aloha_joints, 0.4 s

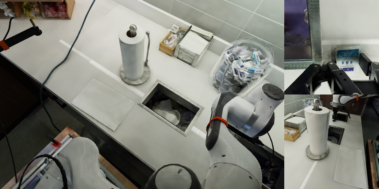R joints -78 61 64 -92 -61 115 -1, 595 -344 11, 0 0 -100, -2 100 0, 46. Camera 122 -180 853, 36 28 -89, 63 -78 1
[-1.357, 1.063, 1.125, -1.598, -1.056, 1.999, -0.024, 0.52]

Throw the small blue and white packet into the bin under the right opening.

[-1.374, 1.036, 1.150, -1.604, -1.024, 1.972, -0.028, 0.07]
